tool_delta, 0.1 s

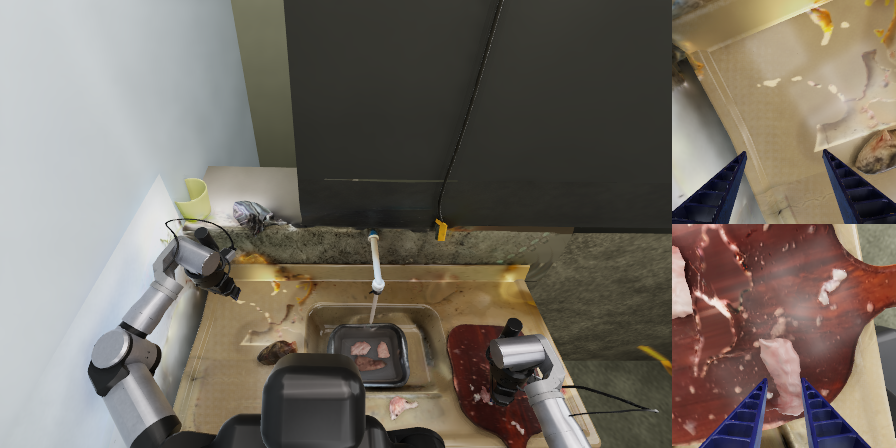R 484 1050 320, 17 99 -5, -28 0 -96, 33. L -341 954 591, 7 97 23, 95 1 -32, 76. Camera 1123, 1 72 69, 100 -2 0

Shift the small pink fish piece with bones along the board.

R490519514505500474498 L500500500500500500499
